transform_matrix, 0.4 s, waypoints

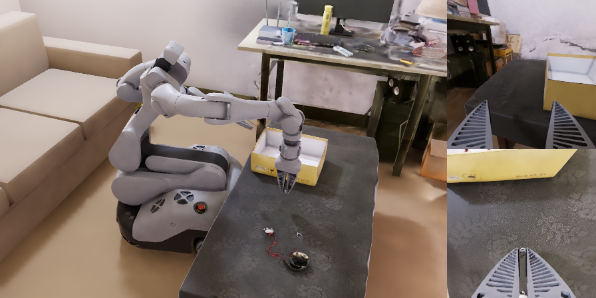R 516 -258 88, 0 0 -100, 95 -31 0, 13. L 331 264 100, 93 1 -38, 1 -100 0, 119. Base. Camera 441 -1634 1221, -11 82 -56, 99 14 0
right matrix: 0.308 0.951 -0.004 0.516 0.951 -0.308 0.001 -0.258 0.000 -0.004 -1.000 0.088; gripper: 0.013
left matrix: 0.377 0.008 0.926 0.331 0.002 -1.000 0.008 0.264 0.926 -0.001 -0.377 0.100; gripper: 0.119
base: 0.000 0.000 0.000

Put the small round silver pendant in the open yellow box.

right matrix: 0.074 0.997 -0.001 0.497 0.997 -0.074 0.003 -0.132 0.003 -0.001 -1.000 0.146; gripper: 0.000
left matrix: 0.377 0.008 0.926 0.331 0.003 -1.000 0.008 0.264 0.926 0.000 -0.377 0.100
